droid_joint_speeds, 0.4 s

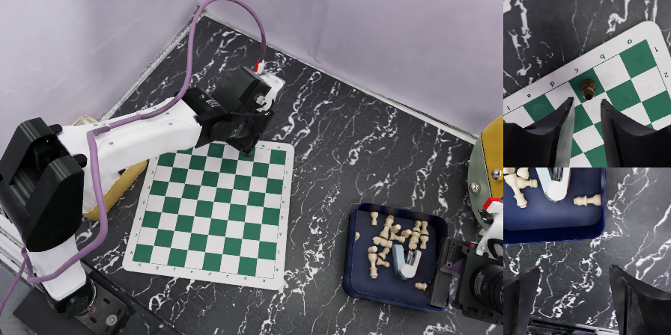R joints 7 100 88 -61 -4 -9, 355 -253 157, 31 10 -95, 31 -95 0, 69. L joints -15 113 83 -28 -7 -9, 449 206 76, 55 -2 -83, -4 -100 -1, 26. Camera 143 -8 768, 33 22 -92, 54 -84 -1

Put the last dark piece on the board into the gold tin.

[0.00, 0.00, 0.00, 0.00, 0.00, 0.00, 0.25, 0.01, 0.08, -0.17, 0.26, 0.01, 0.00, 0.73]
